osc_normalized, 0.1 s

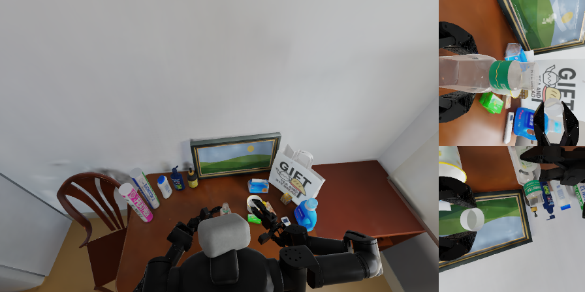R 403 -196 219, 86 51 -9, 21 -19 96, 41. L 407 -43 94, 40 -85 -35, -91 -42 0, 53. Camera -98 2 1296, 67 -3 -74, -7 -100 -3

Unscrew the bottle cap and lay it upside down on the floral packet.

[0.029, -0.107, -0.068, 0.220, 0.128, -0.112, 1.00, -0.003, -0.003, -0.002, 0.000, 0.000, 0.000, 0.77]
